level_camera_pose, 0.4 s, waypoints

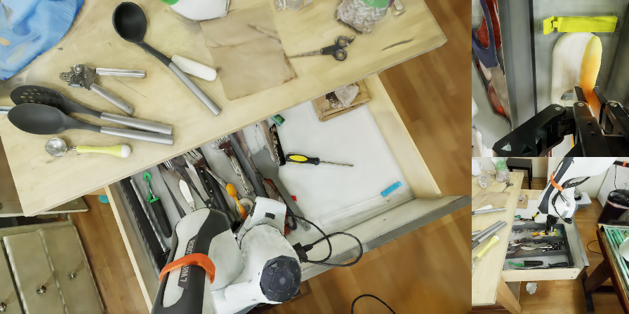R 25 771 -36, -12 97 22, -89 0 -46, 14. Camera 622, 0 99 16, 100 0 0
R506693241488597522411500454014

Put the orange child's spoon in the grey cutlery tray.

R507693246487596524411500454000
